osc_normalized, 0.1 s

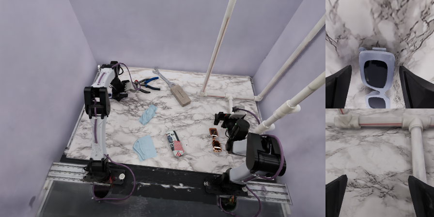R 371 -313 88, 98 8 -19, 7 -100 -5, 90. L 498 333 25, 8 -24 -97, -100 -7 -7, 69. Camera -158 10 923, 54 3 -84, 9 -100 2

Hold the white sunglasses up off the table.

[0.000, 0.000, 0.000, 0.000, 0.000, 0.000, -1.00, 0.000, 0.000, 0.000, 0.000, 0.000, 0.000, -0.58]
